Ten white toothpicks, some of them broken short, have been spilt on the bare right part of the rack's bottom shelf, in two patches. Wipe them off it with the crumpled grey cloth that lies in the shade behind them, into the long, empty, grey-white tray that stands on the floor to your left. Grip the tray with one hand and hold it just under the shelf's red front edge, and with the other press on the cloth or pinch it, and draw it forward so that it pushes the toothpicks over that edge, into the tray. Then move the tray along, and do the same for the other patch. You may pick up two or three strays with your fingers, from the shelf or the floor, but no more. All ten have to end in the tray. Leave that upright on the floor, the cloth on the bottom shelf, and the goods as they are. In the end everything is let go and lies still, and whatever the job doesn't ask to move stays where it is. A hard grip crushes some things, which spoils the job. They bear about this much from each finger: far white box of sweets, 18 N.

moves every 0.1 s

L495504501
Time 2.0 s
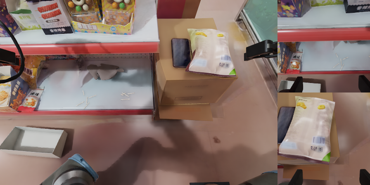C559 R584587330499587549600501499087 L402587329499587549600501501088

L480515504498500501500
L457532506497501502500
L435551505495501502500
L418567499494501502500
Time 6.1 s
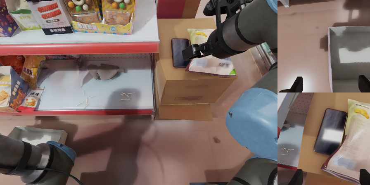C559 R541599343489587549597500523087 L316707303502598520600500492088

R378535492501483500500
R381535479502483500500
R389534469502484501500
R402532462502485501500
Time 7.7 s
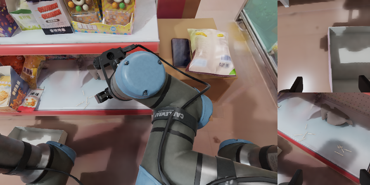C559 R477620326472584546585500552087 L316707303502598520600500492088

R474523512501496501500
R469531515501496501500
R466539519502495502500
R465545521502495503500
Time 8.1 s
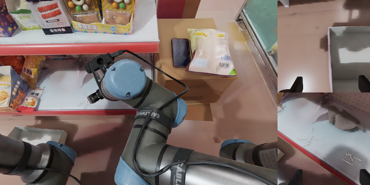C559 R466631332468583545582501557087 L316707303502598520600500492088

R465550522503494503500
R468554522503493503500
R472557522503493502500
R477558521503493502500
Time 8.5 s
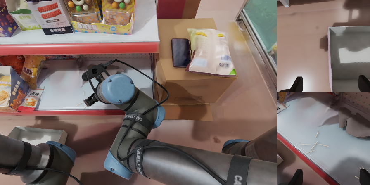C559 R455650340461580546577502564087 L316707303502598520600500492088

R482556519503494502500
R488554517504494503500
R492550514504495502500
R496545511503495502500
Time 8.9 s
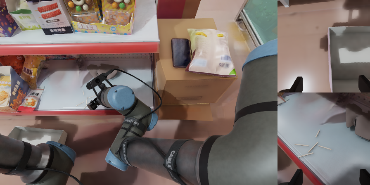C559 R450669346455576547572501569087 L316707303502598520600500492088

R498536508503496501500
R500528506502497501500
R500517503
R501508502
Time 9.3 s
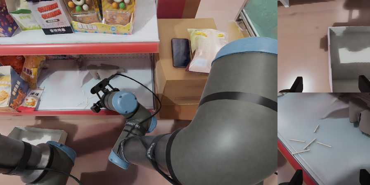C559 R450678348453575547570500571087 L316707303502598520600500492088

R500502500
hold
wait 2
R498501511
R495503539501497499500
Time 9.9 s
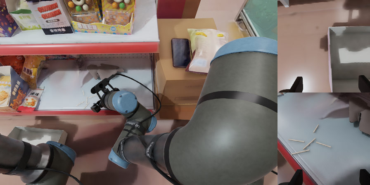C559 R450678350453575547570500572087 L316707303502598520600500492088

R495505577502495498500
R502506608504493498500
R514506620504494498500
R523506609504494499500
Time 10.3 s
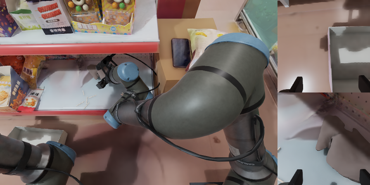C559 R452680387451574546564495577087 L316707303502598520600500492088

R522505576503496499500
R512503536
R503501509
hold
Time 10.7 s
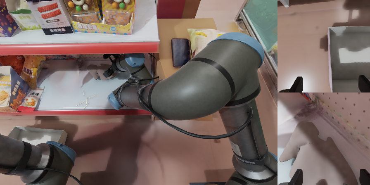C559 R456681401450573546562493578087 L316707303502598520600500492088

hold
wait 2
R501500500500500500472 L501505501500500500460
R501500499500500500472 L502510502500500500460
R502501499500500500473 L503514503500500500460
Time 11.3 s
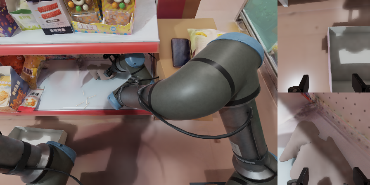C559 R456681400450573546562493578065 L317709303502598520600500492064

R502501498500500500488 L502514504500500500460
R502500499 L501514504500500500474
R502500499 L501514503500500500486
L500509502
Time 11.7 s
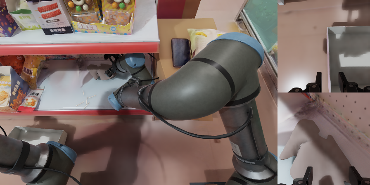C559 R456682400450573546562493578060 L317714304502598521600500492031

R501499499 L499508502
R501500499 L500508502
R501500498 L499509502
R501501499 L499508502
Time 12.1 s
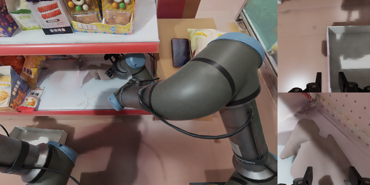C559 R457682399450573546562493578060 L317717305502598521600500492031

R501502499 L499508502
R501502499 L499508502
R501503499 L499506501
R501504499 L499505501
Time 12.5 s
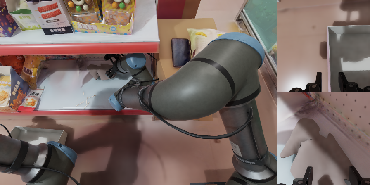C559 R457682399450573546562493578060 L318720305502598520600500492031

R501504500 L499505501
R501505499 L499505501
R501505499 L499505501
R500505499 L499504501
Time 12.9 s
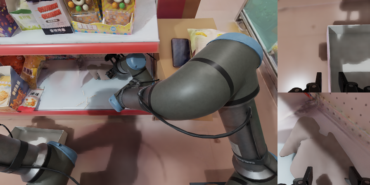C559 R457683399450573546562493578060 L318722306502598520600500492031

R500504500 L499504501
R500503500 L498502501
R500503500 L498501501
R500503500
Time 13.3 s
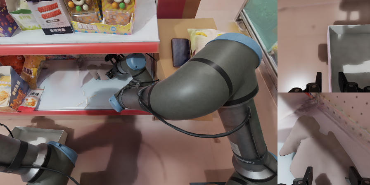C559 R457684399450573546562493578060 L317723306502598521600500492031

R500504500
R500504500
R500504500
R500504500
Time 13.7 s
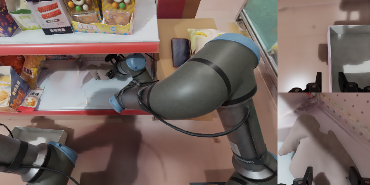C559 R457685399450573546562493578060 L317723306502598521600500492031

R500504500
R500504500
R500505500
R500505500
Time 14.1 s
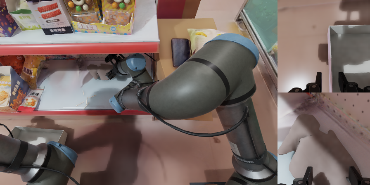C559 R457686399450573546562493578060 L317723306502598521600500492031

R500506500
R501505500
R501504500
R501503499
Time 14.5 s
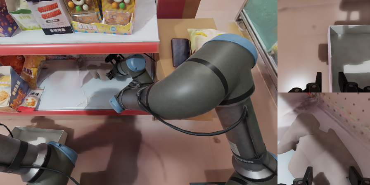C559 R457686399450573546562493578060 L317723306502598521600500492031

R501503499
R501503499
R500503500
R500502500
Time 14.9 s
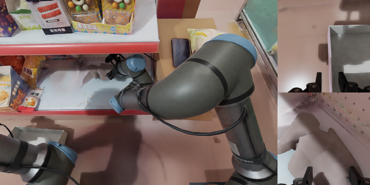C559 R457687399450573546562493578060 L317723306502598521600500492031

hold
hold
hold
R497502498 L500500500500500500474
R494502497501501501500 L500500500500500500474
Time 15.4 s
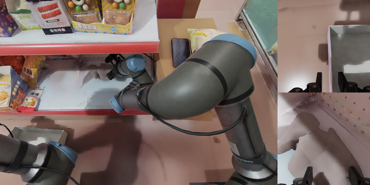C559 R457687399450573547562493578060 L317723306502598521600500492022

R490502495 L500500500500500500476
R489502494502501502500 L500500500500500500491
R488502494502501502500
R488501494502501502500
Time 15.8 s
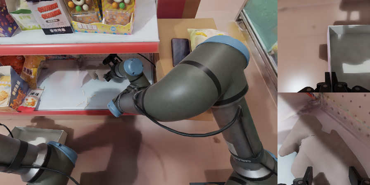C559 R453687398448570549563493577060 L317723306502598521600500492005

R488501494501501502500 L506500500500498497500
R488501494501501502500 L513500499500495495496
R488502494 L518499499500493493514
R489502494502501501500 L517498499500493494500
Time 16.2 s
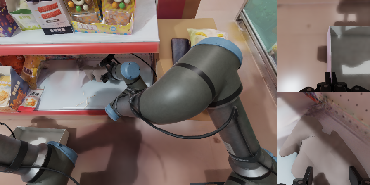C559 R449687396447568551565493576060 L321723306507598521600494498008

R489501494502501502500 L515498500500494494500
R488501494502501502500 L516499500500495495493
R488501494501501502500 L516499501500497497486
R488502494501501501500 L517499502500499499487
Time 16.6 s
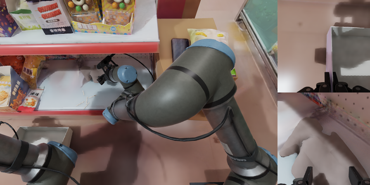C559 R445687394447566553566493575060 L327723306511597521599488503006

R488501494502501502500 L517499503
R487501494 L517499503
R487501494502501502500 L517499503
R488502494501501502500 L517499503
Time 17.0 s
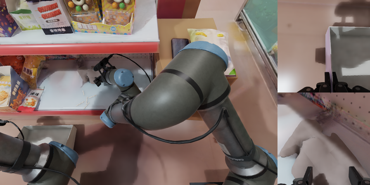C559 R440687392446563556567492574060 L333723307511597521599488503006

R488501494502502502500 L517499503
R489502494 L514499502
R488501494501501502500 L514499502
R489502495501501502500 L515499502
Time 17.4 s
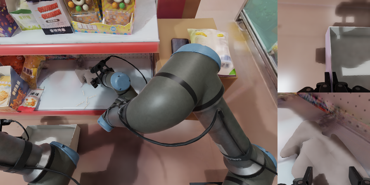C559 R437687391445560558569493572060 L338723308511597521599488503006

R488501494502501502500 L517499503
R488501494502501502500 L517499503
R487502493 L517499503
R487502494501501502500 L517499503
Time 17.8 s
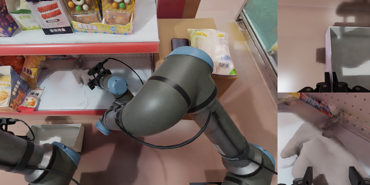C559 R432687389444558560570493571060 L344723308511597521599488503006

R487502494502501502500 L517499502
R489501495 L514499502
R489502494501501501500 L515499502
R489502494501501501500 L515498503
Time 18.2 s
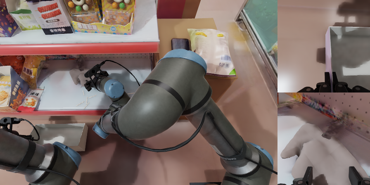C559 R428687387444555562571493570060 L350723309511597521599488503006

R488502493502501502500 L517498503
R488502494 L515499503
R492502496 L516499502
R496502498 L516499502
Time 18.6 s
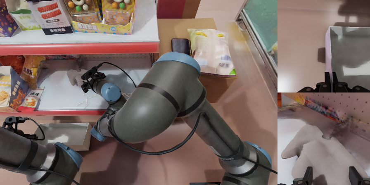C559 R425687386444553563571493570060 L355723310511597521599489503006

R500502499 L517499502
L516499503
L517499503
L515499503
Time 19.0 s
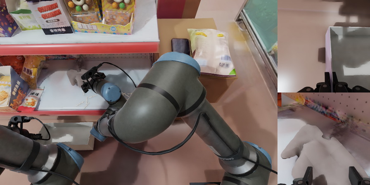C559 R425687386444553563571493570060 L361723311511597521599488503005

L515499503
L515499503
L516499504
L515499504
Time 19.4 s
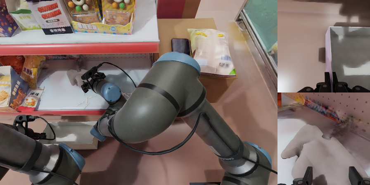C559 R425687386444553563571493570060 L366723312511597521599489503005

L515499505
L515500506
L515500507
L515500507
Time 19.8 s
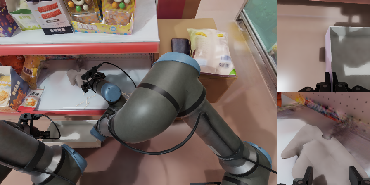C559 R425687386444553563571493570060 L371723314510597521599489503005

L510500505
L509500505
L508500505
L509500506
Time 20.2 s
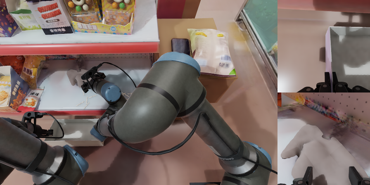C559 R425687386444553563571493570060 L375722316510597521599489503005

L508500505
L508500505
L507500505
L506500505
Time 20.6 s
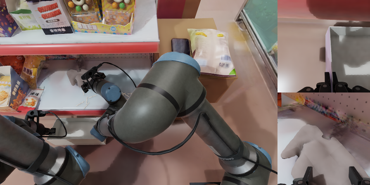C559 R425687386444553563571493570060 L377723318511597521599489503005

L505500504
L505500504
L504500503
L504500503
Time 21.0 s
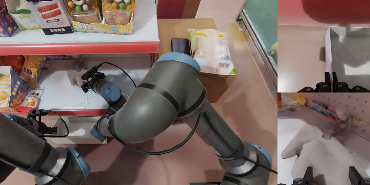C559 R425687386444553563571493570060 L379723319511597521599489503005

L503500503
L503500503
L503500503
L503500502
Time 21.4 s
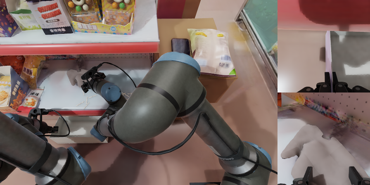C559 R425687386444553563571493570060 L380723320511597521599489503005

L503500502
L502500501
L502500502
L502500502
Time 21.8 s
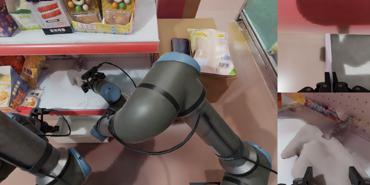C559 R425687386444553563571493570060 L381723321511597521599489503005

L502500502
L502500501
L502500502
L502500502
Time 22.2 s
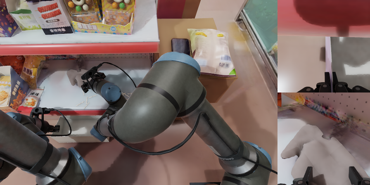C559 R425687386444553563571493570060 L382723322511597521599489503005

L502500502
L502500501
hold
hold
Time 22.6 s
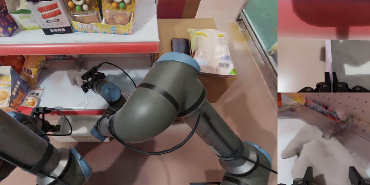C559 R425687386444553563571493570060 L382723322511597521599489503005

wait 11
R499501493 L500496500
R499501488 L500492500
R499501483 L500488500
R499502482 L500488500
R499502482 L500489500
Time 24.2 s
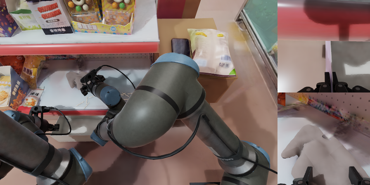C559 R425687381444553563571493570060 L382719322511597521599489503005

R499502484 L500490500
R500502484 L500494500
R500501483 L500497500
R500501481
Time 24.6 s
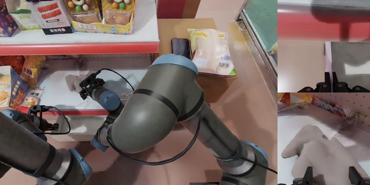C559 R425687375444553563571493570060 L382717322511597521599489503005

R500502482
R500502482
R500502482
R499501481
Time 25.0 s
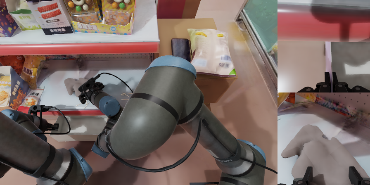C559 R425687369444553563571493570060 L382717322511597521599489503005

R499501485
R499501485
R500501485
R500501482
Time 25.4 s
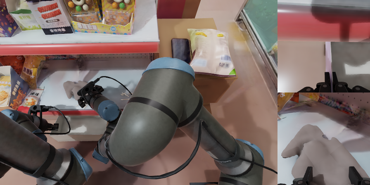C559 R425687365444553563571493570060 L382717322511597521599489503005

R500501482
R500501482
R500501482
R500501482
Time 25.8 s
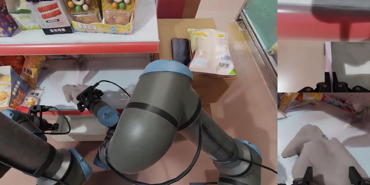C559 R425687358444553563571493570060 L382717322511597521599489503005

R500501485
R500501485
R500501485
R499501482
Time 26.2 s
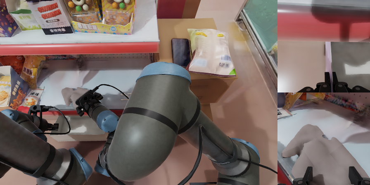C559 R425687353444553563571493570060 L382717322511597521599489503005

R499501482
R500501482
R500501482
R500501482
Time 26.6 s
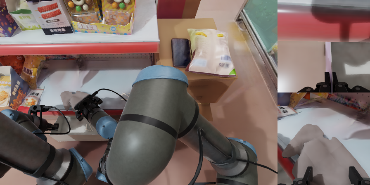C559 R425687347444553563571493570060 L382717322511597521599489503005

R499501486
R500500492
R500500497
R501500504
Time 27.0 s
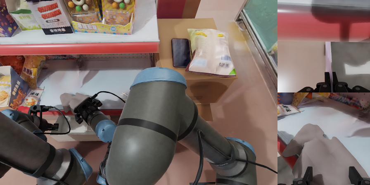C559 R425687344444553563571493570060 L382717322511597521599489503005

R502500511
R503500516
R504500517
R503501516
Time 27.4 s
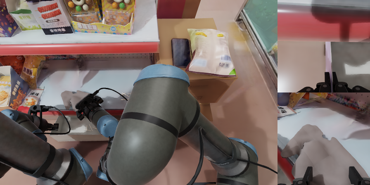C559 R426687349443553563571493570060 L382717322511597521599489503005

R504501517
R503501516
R504501515
R503501515
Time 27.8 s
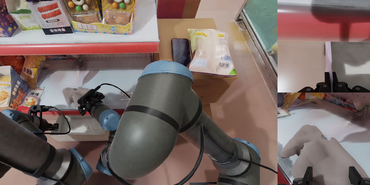C559 R427687355443553563571493570060 L382717322511597521599489503005

R504501516
R504501517
R504501516499501499500
R504502516
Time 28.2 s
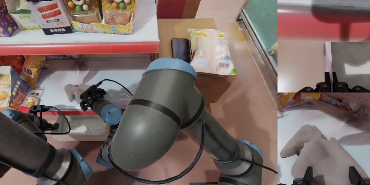C559 R428687361444553563572493569060 L382717322511597521599489503005

R503502516498501498500
R504501516497500497500
R504501516497500496500
R505501516497500496500
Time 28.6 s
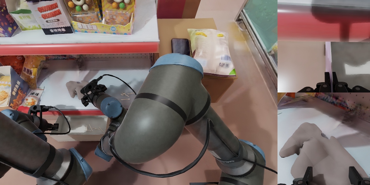C559 R429687366446557562572493569060 L382717322511597521599489503005

R504501516497500497500
R504502516495501496500
R504502516495501495500
R504501516495501495500
